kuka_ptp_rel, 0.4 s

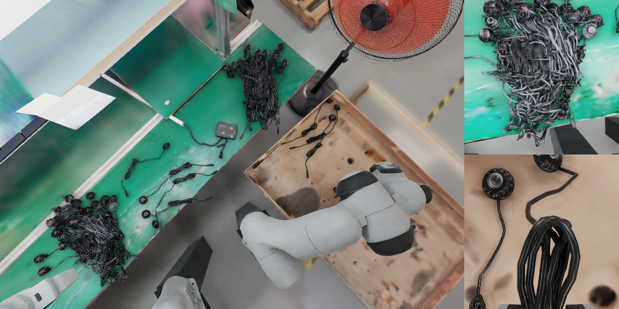R joints -92 44 -16 -110 24 151 -131, -200 -804 137, 0 0 -100, 78 -63 1, 23. L joints 11 -37 18 -155 10 120 65, 307 397 453, 4 -3 -100, 0 -100 3, 78. Camera 226 -239 1246, 13 -10 -99, -59 -81 0

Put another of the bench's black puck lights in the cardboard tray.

R: PTP_REL {A1 -2.53, A2 7.97, A3 1.02, A4 9.27, A5 0.10, A6 -1.19, A7 -0.11}
R: GRIP(13.4)
